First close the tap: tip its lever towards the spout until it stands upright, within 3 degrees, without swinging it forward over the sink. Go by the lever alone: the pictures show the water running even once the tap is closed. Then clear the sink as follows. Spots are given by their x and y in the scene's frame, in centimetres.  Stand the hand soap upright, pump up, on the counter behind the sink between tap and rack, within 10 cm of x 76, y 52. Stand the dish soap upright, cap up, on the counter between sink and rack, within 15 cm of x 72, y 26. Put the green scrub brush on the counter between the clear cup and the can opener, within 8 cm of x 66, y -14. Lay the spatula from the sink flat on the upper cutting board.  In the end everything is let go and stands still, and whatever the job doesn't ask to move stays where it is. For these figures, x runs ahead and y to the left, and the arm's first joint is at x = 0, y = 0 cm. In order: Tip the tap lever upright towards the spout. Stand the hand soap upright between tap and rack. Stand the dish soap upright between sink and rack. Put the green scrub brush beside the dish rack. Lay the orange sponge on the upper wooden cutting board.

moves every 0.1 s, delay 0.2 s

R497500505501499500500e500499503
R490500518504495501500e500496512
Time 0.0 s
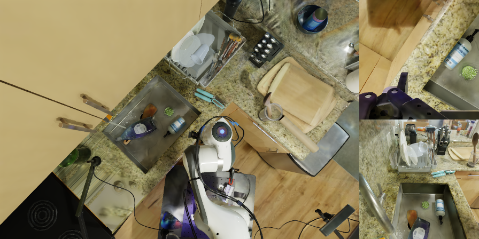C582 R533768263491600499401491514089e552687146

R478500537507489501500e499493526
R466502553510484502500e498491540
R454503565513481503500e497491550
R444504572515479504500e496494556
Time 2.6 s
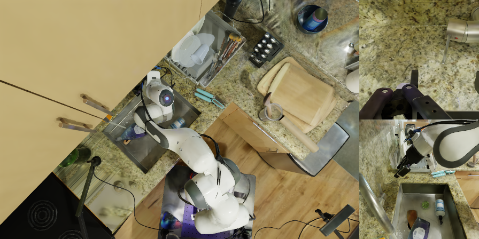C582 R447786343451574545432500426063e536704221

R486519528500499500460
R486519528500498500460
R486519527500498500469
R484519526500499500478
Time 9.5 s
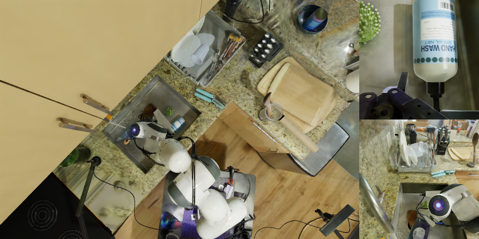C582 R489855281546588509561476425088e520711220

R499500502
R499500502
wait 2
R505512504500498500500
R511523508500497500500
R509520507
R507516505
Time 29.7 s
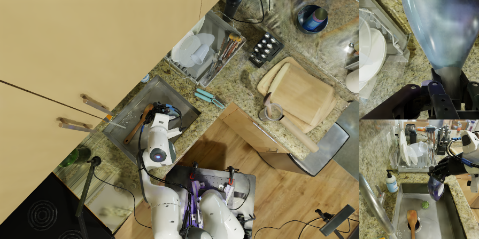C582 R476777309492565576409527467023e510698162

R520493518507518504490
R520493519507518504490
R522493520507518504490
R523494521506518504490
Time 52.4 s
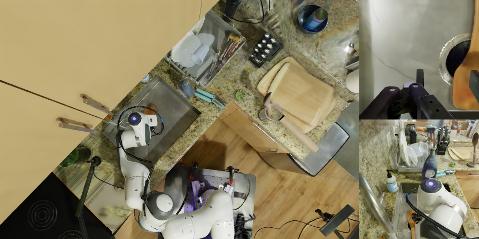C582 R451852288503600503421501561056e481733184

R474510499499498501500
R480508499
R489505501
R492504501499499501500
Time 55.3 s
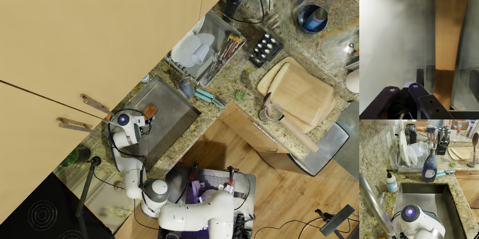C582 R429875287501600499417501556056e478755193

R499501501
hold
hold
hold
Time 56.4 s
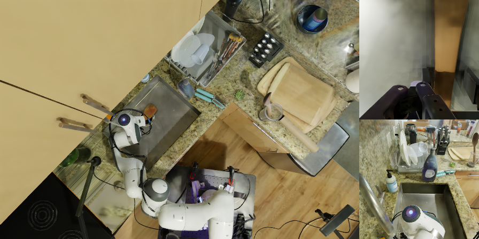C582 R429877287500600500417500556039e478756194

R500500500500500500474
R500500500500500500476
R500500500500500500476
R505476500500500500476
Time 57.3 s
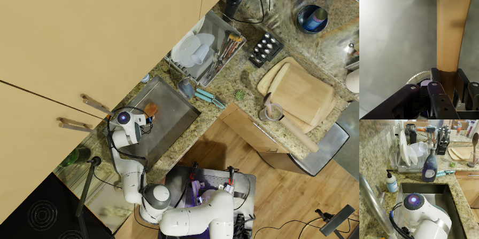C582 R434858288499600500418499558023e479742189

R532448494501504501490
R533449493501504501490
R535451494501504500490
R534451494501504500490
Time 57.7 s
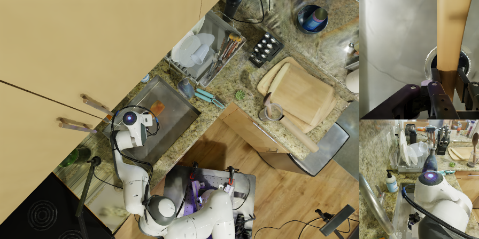C582 R446838287498600503422497562023e484727181

R534452493501504500490
R536452494501505501490
R536453493501505501490
R536453493501504501490
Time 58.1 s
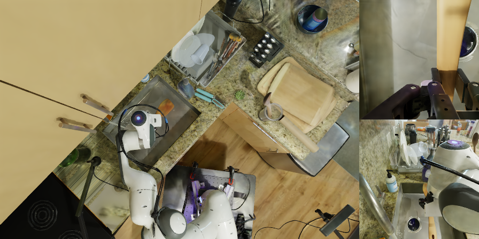C582 R460818286498600505425495566023e492713173

R536453493502505500490
R537453493502505500490
R537454494501505501490
R538455495501505502490
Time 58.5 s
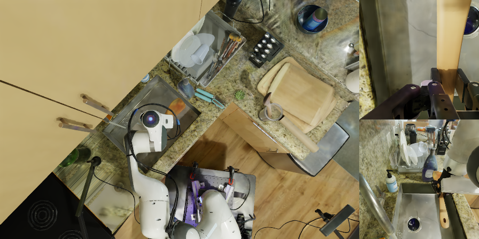C582 R476798285497600508430493571023e502703166

R538457497501505501490
R537459496501505501490
R535462498501505501490
R536464500501505501490
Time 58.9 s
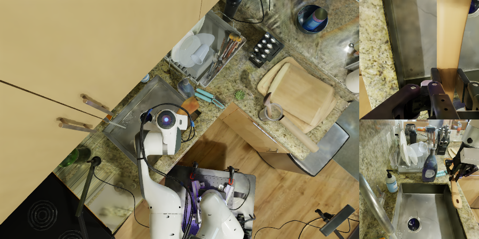C582 R491780285496599510436490576023e508699160

R534467500500505501490
R532469500500505501490
R531471502500505502490
R530474503501505501490
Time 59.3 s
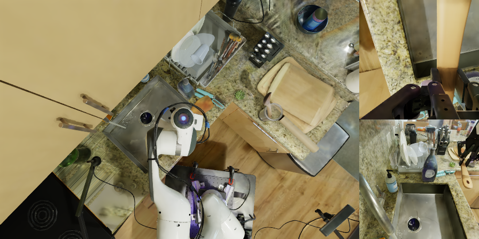C582 R506766285496599511442488581023e511697158

R516485501
R503495499
R496501498
hold
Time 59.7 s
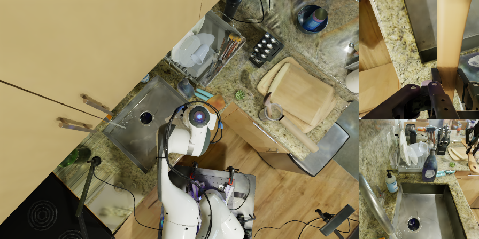C582 R516758287495599512447487584023e513696158

hold
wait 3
R517487503500503501490
R535474507500506502490
R547467509500507503490
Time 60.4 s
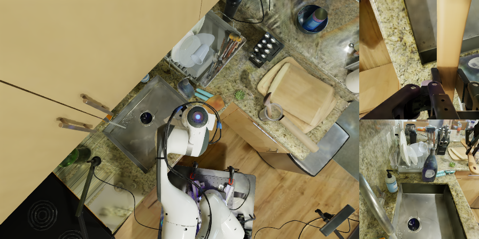C582 R516757287495599513448487584023e513696158

R544471510500507503490
R537478510500507502490
R531482509499506502490
R528484509499505502490
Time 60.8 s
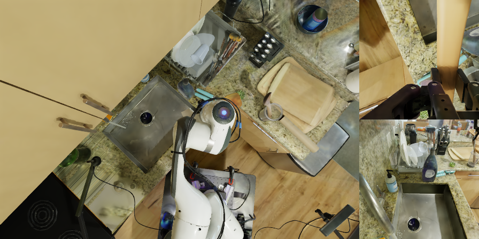C582 R534746291493599515458484589023e518692163

R530485510499505502490
R530485510500506502490
R530486510500506502490
R531488511499506502490
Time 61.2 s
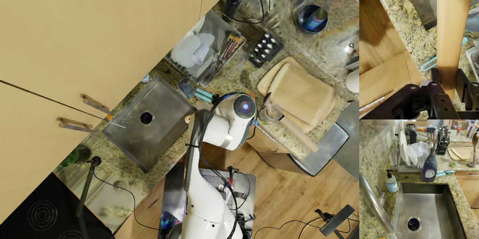C582 R547739295492598515466483592023e524690169

R531489512499506502490
R531489514499506502490
R531490513499506502490
R530491514499507502490
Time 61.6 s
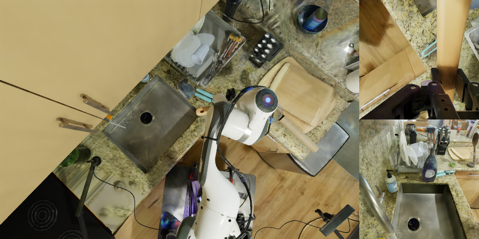C582 R560735300490598516475482595023e532687175

R532491514500507503490
R532493515499506503490
R532494515499506502490
R531495515499507502490
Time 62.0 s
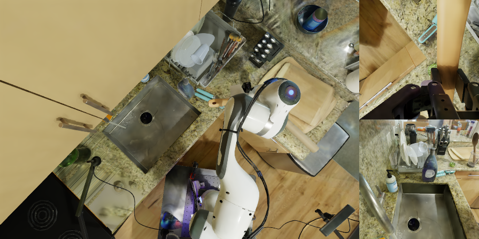C582 R573731305489598517486481597023e542685182

R532496513499507502490
R533498513499507502490
R533499514499507502490
R533500513499506502490
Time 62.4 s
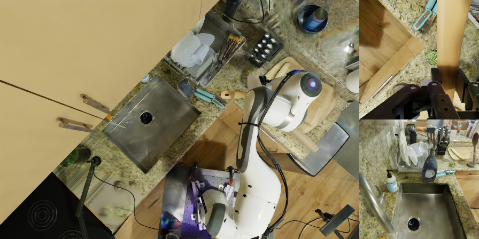C582 R586730311488598517497482598023e556685188

R532502512499506501490
R532503512499507501490
R533505512499507501490
R533508511499506501490
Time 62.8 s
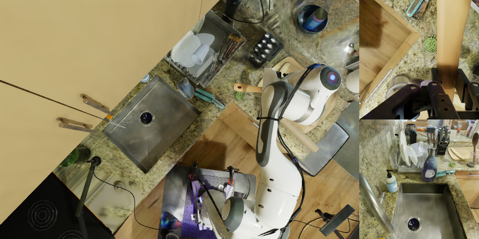C582 R600731316487598517507483598023e570688193

R533509510499506501490
R532511509498506501490
R531513509498506501490
R532515509498505501490
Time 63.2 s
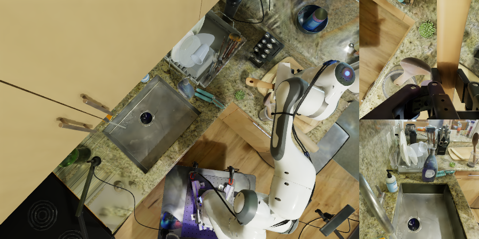C582 R614735321488598517516485597023e580693199

R531516507499505500490
R529518506498505500490
R528519505498505500490
R528521506498505500490
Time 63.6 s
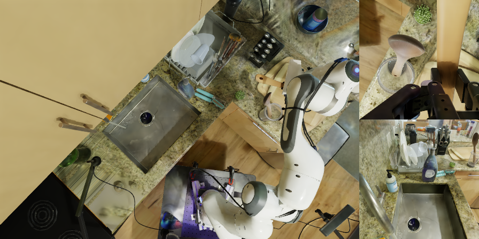C582 R626742324488598516524487596023e588699205

R528523504498505500490
R526523504498504499490
R525525503499504499490
R524527502498504499490
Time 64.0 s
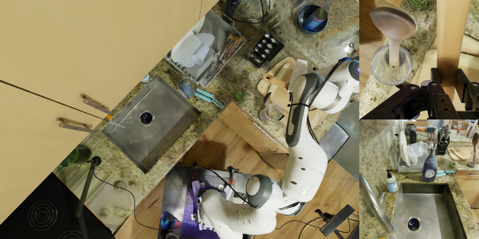C582 R637752326490599514531490595023e593704210

R523527501498504499490
R522528502498503499490
R521529502498503499490
R521529500498503499490
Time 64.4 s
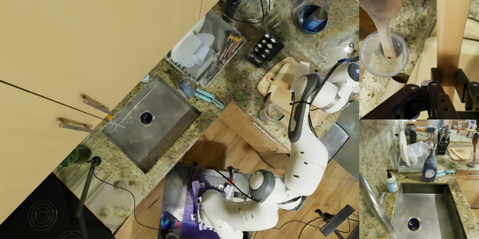C582 R647763326492599511536492593023e597709213

R521529501498503498490
R521529500498503498490
R520530500498503499490
R520531500499503499490
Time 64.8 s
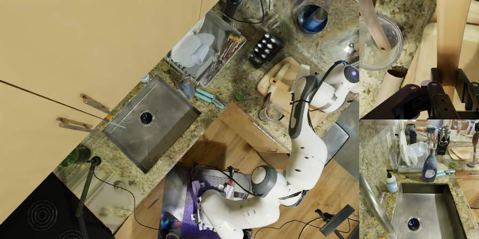C582 R655775326494599508539495592023e600714216

R520530500499503499490
R519530500498503499490
R519530501498503499490
R519531501498503498490
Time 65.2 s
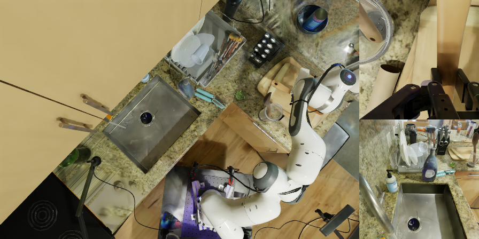C582 R662788326496600506543496590023e603720218

R519531500498503498490
R518531500498502499490
R518531501498502499490
R518532500498502499490
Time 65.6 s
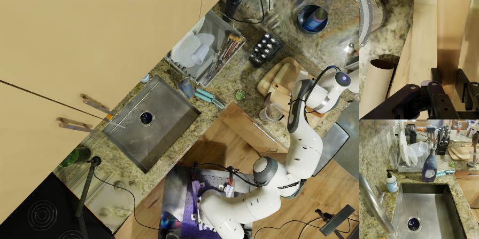C582 R669801326498600503546498589023e606728222

R515532500499502499490
R513529500499502499490
R512525499
R509519500499501499490
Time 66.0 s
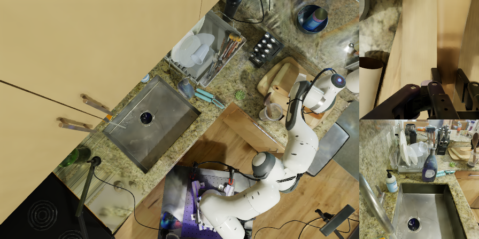C582 R675814326499600501549500587023e608738226

R506511500
R504509500
R503510500
R503512500
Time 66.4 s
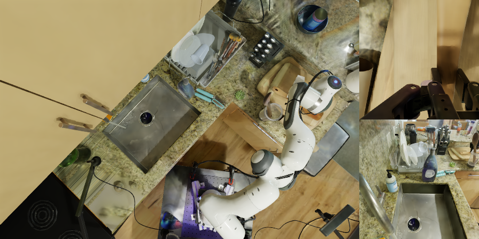C582 R678821326500600500550500587023e609743228

R504511500
R503507499500501500490
R503507499
R502508500
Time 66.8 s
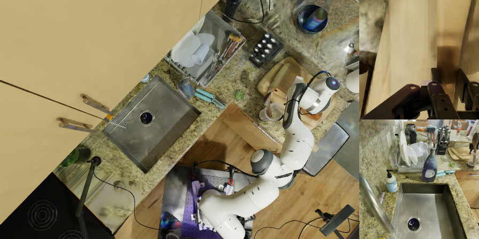C582 R679825326500600500550500587023e609745228

R503509500
R502505500
R502502500
hold
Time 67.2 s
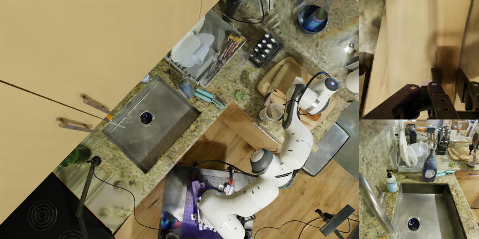C582 R679828326500600500550500586023e609747229

hold
hold
hold
hold
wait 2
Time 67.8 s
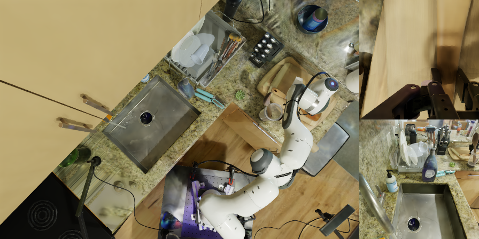C582 R680828326500600500551500586023e609747229

hold
R500500500500500500524
R500500500500500500524
R500500500500500500524
R500500500500500500517
